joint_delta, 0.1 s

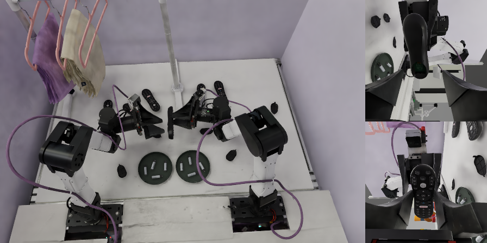R joints 21 113 44 65 -54 89, 323 -6 157, 24 97 -3, -3 -3 -100, 40. L joints -16 106 35 71 62 -90, 289 49 168, 19 -98 1, -1 0 100, 80. Camera -166 -26 967, 50 -1 -86, -5 -100 -1

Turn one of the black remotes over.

R502500497552482517486 L501502500498499501501
